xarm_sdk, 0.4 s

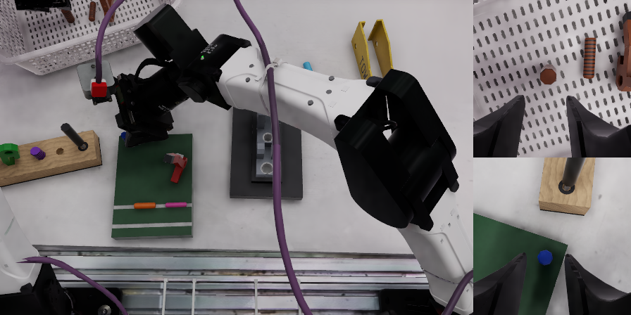R 276 205 75, -29 81 -51, 94 35 2, 34. L 543 365 77, 60 4 -80, 7 -100 0, 39. Camera -3 17 690, 36 1 -93, 1 -100 -1
right.set_servo_cartesian([276.0, 205.4, 75.3, 177.8, -59.3, 112.1])
right.set_gripper_position(342)
left.set_servo_cartesian([543.0, 364.8, 77.5, 179.9, -37.2, 4.3])
left.set_gripper_position(390)

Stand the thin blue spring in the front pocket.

right.set_servo_cartesian([274.9, 207.1, 73.4, 179.1, -59.0, 110.4])
right.set_gripper_position(340)
left.set_servo_cartesian([490.6, 359.8, 135.0, 179.1, -37.2, 19.0])
left.set_gripper_position(387)
